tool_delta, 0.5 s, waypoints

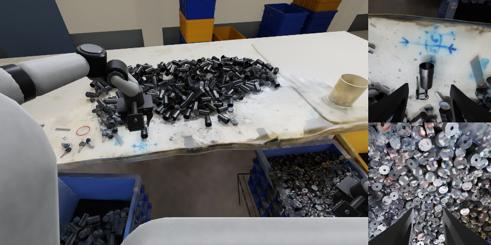R 483 582 210, -1 100 -1, -52 0 85, 33. L -148 428 423, -1 100 -1, -97 -1 -22, 49. Base. Camera 972, 0 71 71, 100 0 0

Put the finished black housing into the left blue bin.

R500500500500500500500 L500500500500500500502 B525501499
